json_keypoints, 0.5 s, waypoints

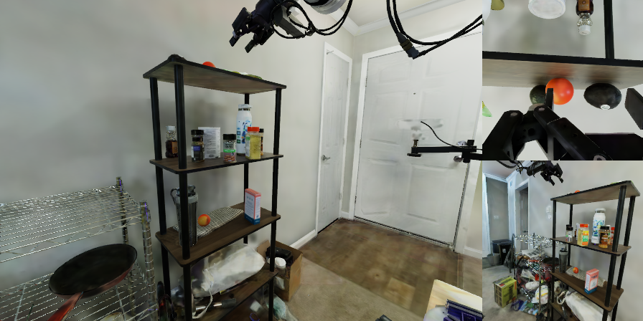R 654 85 409, 85 9 -52, -12 99 -2, 73. Camera 126 541 149, 74 -65 -17, -66 -75 1
{"arm": {"points": [552.2, 73.9, 470.9, 659.9, 39.2, 409.5, 648.4, 131.3, 407.6]}}

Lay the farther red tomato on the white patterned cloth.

{"arm": {"points": [634.1, 77.3, 498.8, 740.0, 33.2, 440.6, 738.0, 125.7, 440.4]}}
